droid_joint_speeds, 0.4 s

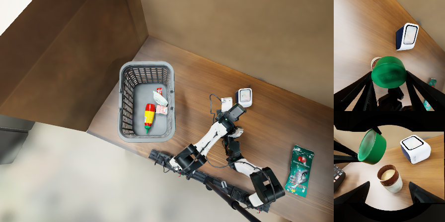R joints 47 114 36 59 23 30, 363 37 85, 88 37 -29, 25 -90 -36, 90. L joints -24 100 79 -37 -2 -52, 410 72 164, 50 -19 -85, 36 -84 40, 67. Camera 92 328 1199, 17 7 -98, 41 -91 0

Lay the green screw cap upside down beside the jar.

[-0.40, -0.30, -0.08, -0.25, -0.88, 0.36, 0.12, 0.13, -0.34, -0.64, 0.78, 0.25, 0.50, 0.75]
